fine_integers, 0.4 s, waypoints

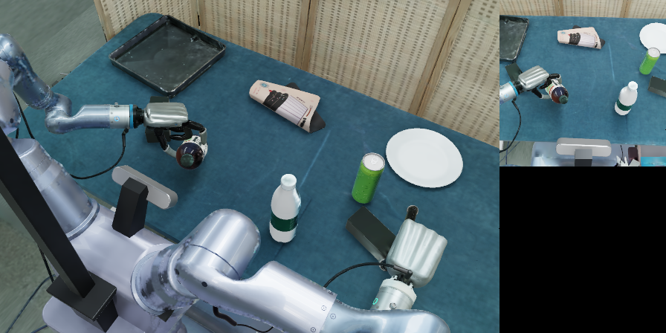R 330 -404 222, 43 63 -65, 85 -3 53, 98, tips -40 76 130, -44 161 132, -49 80 93, -60 80 76, -71 82 58. L 357 135 115, -21 -72 -66, 74 -55 37, 63, tips 19 79 132, 36 133 152, 41 67 105, 50 71 82, 65 73 70. Camera -212 -408 1060, 51 33 -80, 54 -84 0
32996,-40373,22157,-17938,-21240,-12789,9799,-3956,7563,12985,-4423,16072,13249,-4919,7984,9288,-6015,8026,7590,-7057,8208,5784,35740,13497,11515,22105,9002,-6664,6270,1887,7864,13224,3561,13293,15188,4123,6710,10526,4997,7133,8174,6550,7268,7021

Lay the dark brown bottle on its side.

32839,-39760,21757,-17935,-20726,-12960,9800,-3956,7563,12985,-4423,16073,13249,-4920,7984,9288,-6015,8026,7590,-7057,8208,5783,37909,10136,11515,26283,6292,-4408,3997,1902,7804,13281,3560,13295,15188,4123,6710,10526,4996,7133,8174,6550,7268,7021
